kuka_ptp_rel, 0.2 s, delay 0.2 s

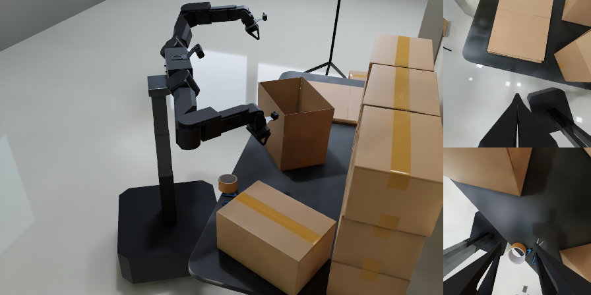R joints -117 94 120 -118 -94 -5 70, 423 -400 240, 25 20 -95, 32 -94 -12, 55. L joints 127 -67 -116 92 103 8 -68, 600 398 405, 48 -12 -87, -25 -97 0, 0. Torso joints 78. Base. Camera -23 -1955 1297, 14 81 -56, 99 -17 0

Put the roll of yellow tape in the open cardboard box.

R: PTP_REL {A1 7.71, A2 2.06, A3 -3.81, A4 -1.03, A5 4.60, A6 3.46, A7 -0.12}
R: GRIP(55.2)
